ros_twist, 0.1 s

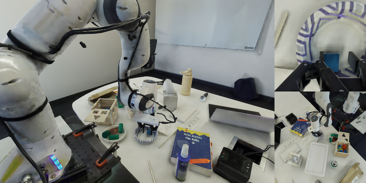R 486 -43 28, -2 2 -100, -45 89 3, 47. Camera -3 -463 626, 63 64 -44, 71 -71 -3

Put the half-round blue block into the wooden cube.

twist: {linear: {x: 0.000, y: 0.000, z: 0.000}, angular: {x: 0.00, y: 0.00, z: 0.00}}
gripper: {position: 0.047}
